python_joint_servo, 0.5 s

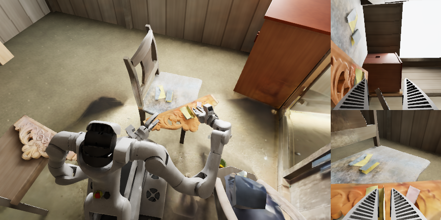R joints -78 -43 50 -117 28 -44 60, 479 -418 127, 74 45 -49, 52 -85 0, 23. L joints 68 26 73 -134 -68 -39 19, 341 -165 162, 86 -52 1, -1 0 100, 71. Camera -317 -308 1188, 58 8 -81, 13 -99 0
right.servo_j([-1.360, -0.754, 0.864, -2.048, 0.488, -0.771, 1.043])
right.gripper.move(0.023)
left.servo_j([1.183, 0.449, 1.266, -2.347, -1.181, -0.683, 0.326])
left.gripper.move(0.071)

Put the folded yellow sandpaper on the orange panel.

finish()
